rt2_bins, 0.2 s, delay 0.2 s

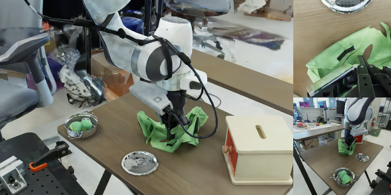R 637 69 23, -1 0 -100, -3 100 0, 0. Camera 97 -582 649, 49 71 -51, 82 -57 0

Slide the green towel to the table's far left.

0 128 128 128 128 128 128 255
